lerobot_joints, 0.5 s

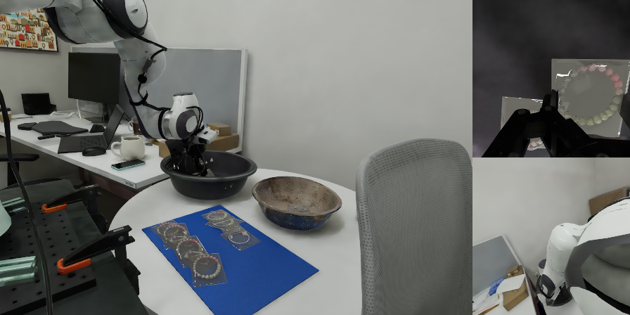R joints 34 73 -7 -75 2 164 49, 670 360 28, 28 8 -96, 28 95 16, 65. Camera 82 -538 447, 62 73 -30, 77 -63 5
{"j1.pos": 34.0, "j2.pos": 73.4, "j3.pos": -6.5, "j4.pos": -74.9, "j5.pos": 1.6, "j6.pos": 163.9, "j7.pos": 49.4, "grip.pos": 73}

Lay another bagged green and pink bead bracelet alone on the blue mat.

{"j1.pos": 32.9, "j2.pos": 73.9, "j3.pos": -5.7, "j4.pos": -73.7, "j5.pos": 1.9, "j6.pos": 163.7, "j7.pos": 48.1, "grip.pos": 100}
